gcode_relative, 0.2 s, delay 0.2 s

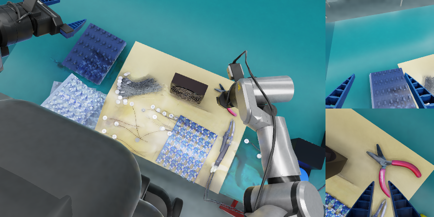R 441 -240 45, 14 10 -99, 57 -82 0, 27. L 436 319 249, 78 -20 -59, -25 -97 -1, 101. Camera 147 -111 893, 20 9 -98, 41 -91 0

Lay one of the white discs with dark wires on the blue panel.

T1 G91 G1 X-12.1 Y1.0 Z0.7 A0.1 B0.0 C-1.9 S0.0
T2 G91 G1 X-7.8 Y-8.6 Z-6.9 A1.0 B0.5 C-2.3 S61.1
